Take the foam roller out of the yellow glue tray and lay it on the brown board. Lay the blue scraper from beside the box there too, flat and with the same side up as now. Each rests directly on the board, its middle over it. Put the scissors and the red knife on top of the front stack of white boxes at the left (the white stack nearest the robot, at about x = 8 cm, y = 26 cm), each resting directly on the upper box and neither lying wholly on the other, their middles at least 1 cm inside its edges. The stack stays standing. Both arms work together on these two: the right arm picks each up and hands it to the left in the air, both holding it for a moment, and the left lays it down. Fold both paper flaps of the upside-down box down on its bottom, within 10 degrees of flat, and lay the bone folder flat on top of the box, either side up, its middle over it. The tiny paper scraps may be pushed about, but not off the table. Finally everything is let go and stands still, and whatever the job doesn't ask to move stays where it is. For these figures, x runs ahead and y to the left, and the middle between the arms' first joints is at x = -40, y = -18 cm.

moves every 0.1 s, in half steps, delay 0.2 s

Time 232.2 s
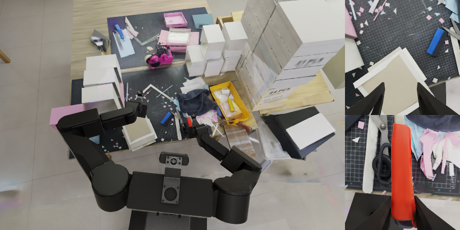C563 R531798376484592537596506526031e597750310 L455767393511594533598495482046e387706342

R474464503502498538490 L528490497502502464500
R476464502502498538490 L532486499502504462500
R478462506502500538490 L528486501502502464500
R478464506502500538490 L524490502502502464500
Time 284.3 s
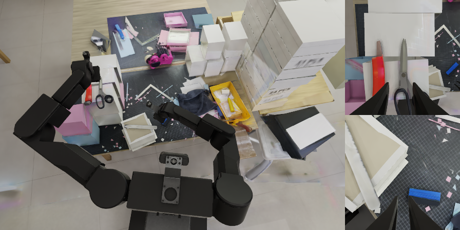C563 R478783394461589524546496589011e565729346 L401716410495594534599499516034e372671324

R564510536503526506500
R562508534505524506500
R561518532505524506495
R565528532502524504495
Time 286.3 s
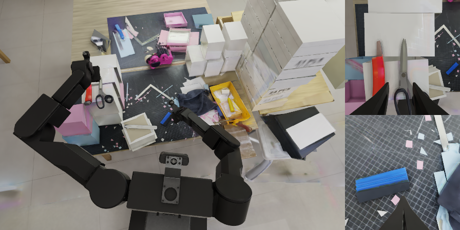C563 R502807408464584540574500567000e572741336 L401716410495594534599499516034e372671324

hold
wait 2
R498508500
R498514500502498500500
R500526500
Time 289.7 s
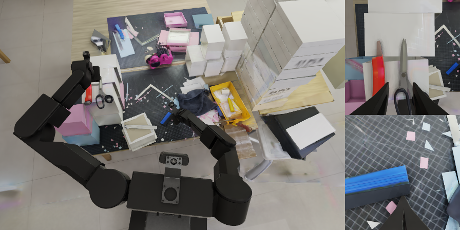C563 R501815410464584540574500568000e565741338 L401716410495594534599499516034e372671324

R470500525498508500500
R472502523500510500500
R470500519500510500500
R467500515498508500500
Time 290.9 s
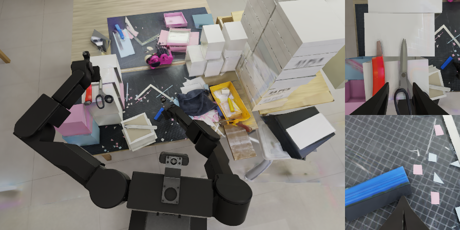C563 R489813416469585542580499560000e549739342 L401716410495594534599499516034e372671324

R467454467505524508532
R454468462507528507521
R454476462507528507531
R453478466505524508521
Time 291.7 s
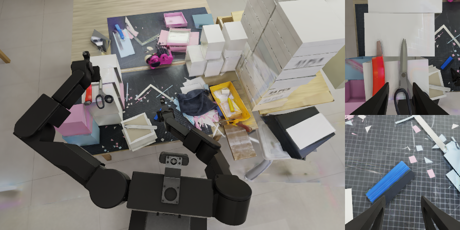C563 R486804409487582555597498526055e549748335 L401716410495594534599499516034e372671324

R485512493500506502500
R487514495500506502500
R493516493498508500500
R493510495
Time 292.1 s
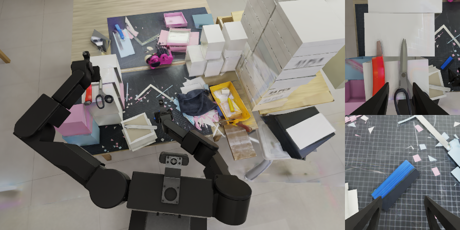C563 R484806408488581557597499523061e547749334 L401716410495594534599499516034e372671324

R492502499e490494505
R492498503e495492507
R494498503
R499494508
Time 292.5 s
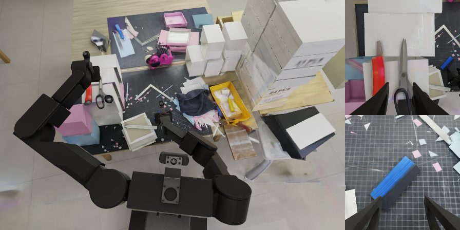C563 R483808406489582556598500521061e545750333 L401716410495594534599499516034e372671324

R499494508
R497494506
R494494505
R494496501
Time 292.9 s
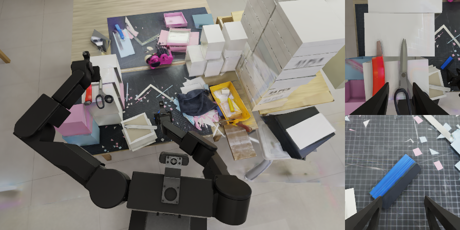C563 R484808407489582556598499520061e545749334 L401716410495594534599499516034e372671324

hold
hold
hold
hold
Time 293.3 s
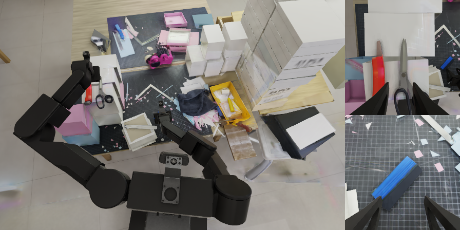C563 R483807407489582556598499520061e545749334 L401716410495594534599499516034e372671324

R496500502500492500500
R492500503500484500500
R497502506500476498493
R499504508498470498493
R511508511498470496491
R513508515500472496495
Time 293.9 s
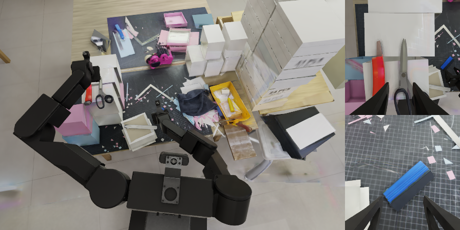C563 R477806407477582553592501538054e546747336 L401716410495594534599499516034e372671324

R507510511498470496492
R505510510498470496495
R509510513500472496492
R511512513498472496495
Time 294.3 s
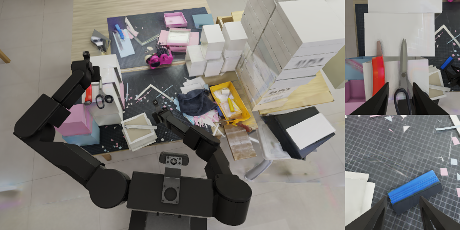C563 R475806408466582546580501559044e548742340 L401716410495594534599499516034e372671324

R513526511497478494494
R511536511498482496500
R506540503498490496500
R504532500
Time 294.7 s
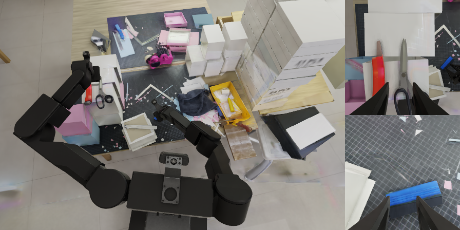C563 R475809410458582538568500574036e547738343 L401716410495594534599499516034e372671324

R506522499
R506518497
R504516496
R499514494
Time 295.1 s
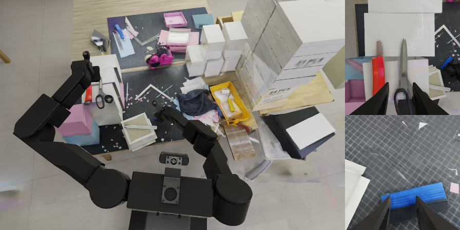C563 R476813411459583538568500574036e543737343 L401716410495594534599499516034e372671324

R503510492498496500500
R511510487498490498500
R526510481500484498500
R538508480500478498500
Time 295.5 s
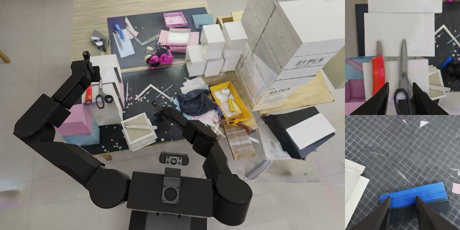C563 R475813410457583536565501576036e544736344 L401716410495594534599499516034e372671324

R552510479500476498500
R552508481502474496500
R556510478500472496500
R558512478500472496500
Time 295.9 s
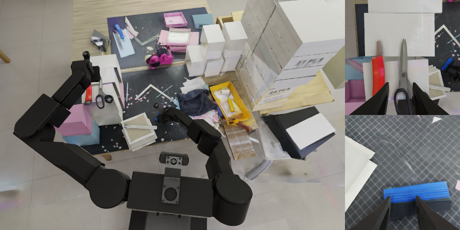C563 R480813406451582528551501586036e550735344 L401716410495594534599499516034e372671324

R561512482500474496500
R559510484500474496500
R559510488502474496500
R562508494501474494500
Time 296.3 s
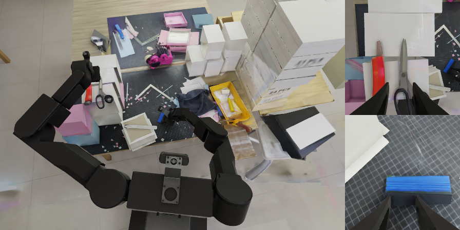C563 R487813401445582517530501595036e556732346 L401716410495594534599499516034e372671324

R564508496499476494500
R560506500500478496500
R556508501500482496500
R548508501501486494500
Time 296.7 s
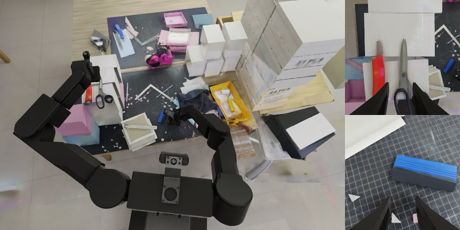C563 R496813399443582506511500599036e557727348 L401716410495594534599499516034e372671324

R528506499500492496500
R512504499
R506490499
R502476498
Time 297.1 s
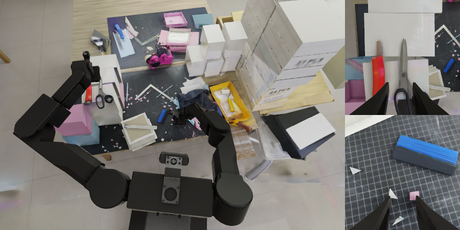C563 R502814399444583503505500600036e557724349 L401716410495594534599499516034e372671324

R494462499500508502500
R500460504500520500500
R496472496498528502505
R491488489496532502505
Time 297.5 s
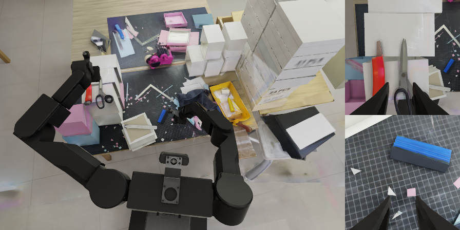C563 R503809402449585507513499599036e562725348 L401716410495594534599499516034e372671324

R484504475492530503506
R486502477492530501500
R491496487496534500505
R491494489496534500500
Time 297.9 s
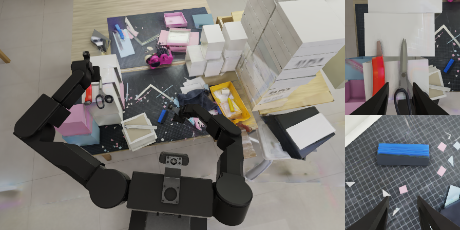C563 R503807403454587518538500593042e571729344 L401716410495594534599499516034e372671324

R490498483494532501505
R489498487494532501500e505542471
R489496489496532502500e501542472
R489498491496534502500
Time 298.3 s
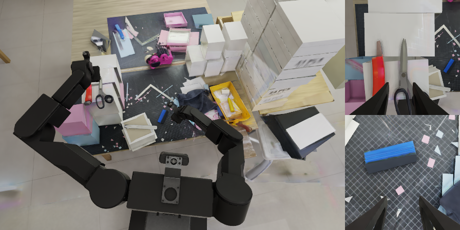C563 R503805404463589528561501579047e573735340 L401716410495594534599499516034e372671324

R483496488496532500505
R477492490496532500505
R475494488496532500506
R479498488496532500500
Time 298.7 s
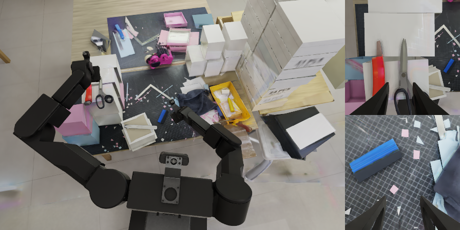C563 R504804405474590535581500559051e571740337 L401716410495594534599499516034e372671324

R481500488496532500505
R483500492496532500500
R481502492496532500505
R485504493494534499500
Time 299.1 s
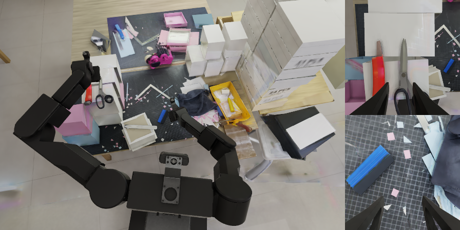C563 R503803406486591539593499535057e565743337 L401716410495594534599499516034e372671324

R487514491494522499500
R495526492496512498500
R505532491496510498500e485518487
R507532491496512498500
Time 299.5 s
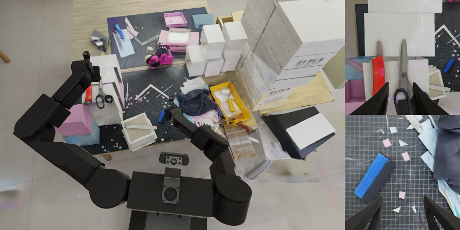C563 R500803406493592540598499520060e558745337 L401716410495594534599499516034e372671324

R499530488496512500500
R497520490496506500500
R499516490
R503512492
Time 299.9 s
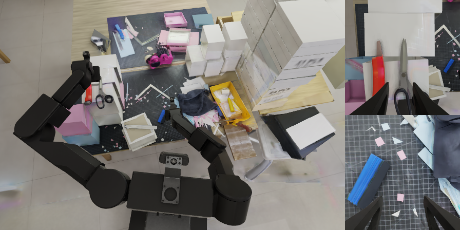C563 R501806406496592539599498514060e556746336 L401716410495594534599499516034e372671324

R501512492
R501510492
R501510492
R499508492
R499506494
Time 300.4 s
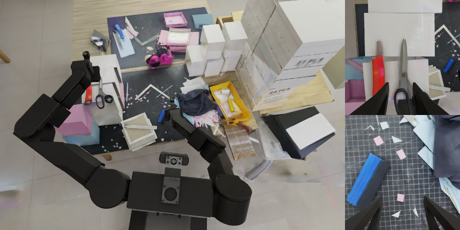C563 R501806406497592539599498513060e555746336 L401716410495594534599499516034e372671324

hold
hold
hold
hold
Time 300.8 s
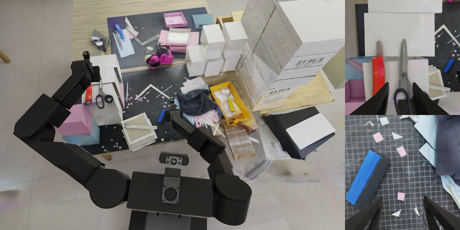C563 R501807405497592538599498513060e555747335 L401716410495594534599499516034e372671324

R492500501502490502500
R484500502504480502500
R480500500504472502496
R478500502504468504500
R480500506504466504493
R483498508506466501500
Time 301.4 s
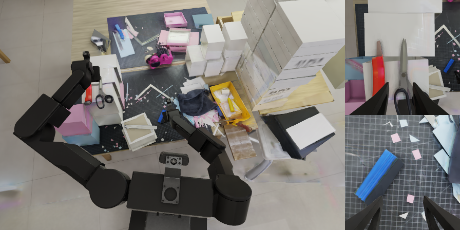C563 R495808404486591538595501532056e556746336 L401716410495594534599499516034e372671324

R483494514508466499493
R487494513508466499500
R489498513506468499494
R489500515506468499500
